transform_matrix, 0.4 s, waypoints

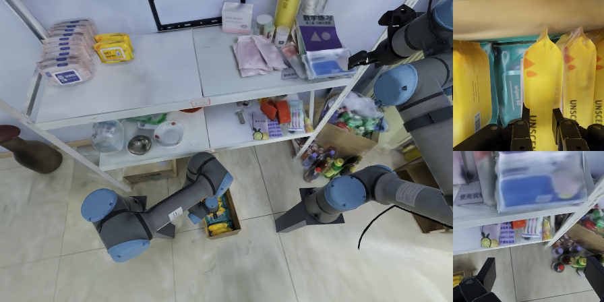R 378 -494 1180, 49 -1 -87, -1 -100 1, 87. L 111 74 160, 0 1 -100, 99 17 0, 22. Camera -180 -3 1691, 45 -2 -89, -5 -100 0
right matrix: 0.871 -0.005 0.492 0.378 0.000 -1.000 -0.011 -0.494 0.492 0.009 -0.871 1.180; gripper: 0.087
left matrix: -0.170 0.985 0.003 0.111 0.985 0.170 0.007 0.074 0.006 0.004 -1.000 0.160; gripper: 0.022

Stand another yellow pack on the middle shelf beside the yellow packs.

left matrix: -0.170 0.985 0.004 0.107 0.985 0.170 0.005 0.075 0.004 0.005 -1.000 0.300; gripper: 0.001
